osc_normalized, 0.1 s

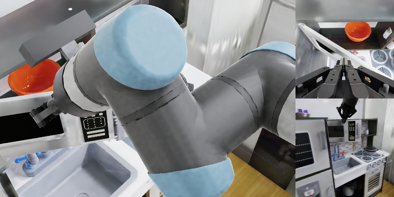R 542 56 354, 64 -3 -77, -6 -100 -1, 1. Camera 197 260 782, 43 -52 -74, -77 -63 0

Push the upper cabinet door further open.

[0.025, -0.026, -0.002, 0.000, 0.000, 0.000, 1.00]
